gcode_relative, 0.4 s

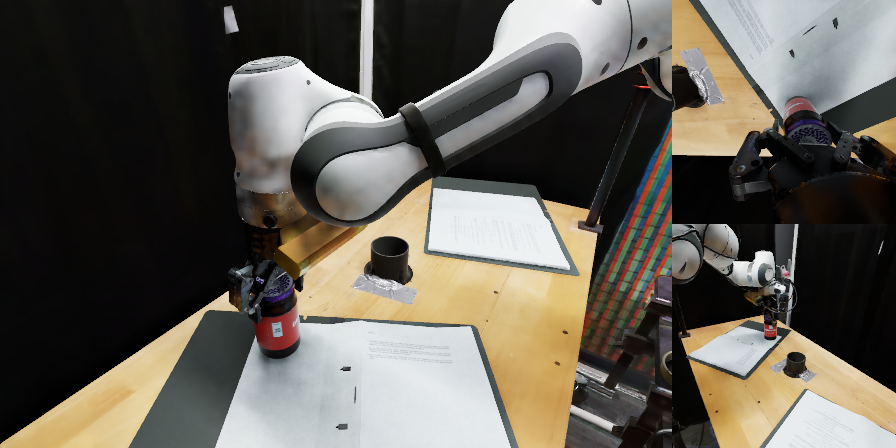R 697 397 95, 11 -1 -99, -1 100 -2, 85. Camera 358 661 474, 55 -67 -50, -77 -63 -1

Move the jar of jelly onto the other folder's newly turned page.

G91 G1 X0.5 Y0.1 Z0.0 A0.3 B-0.3 C0.0 S31.0
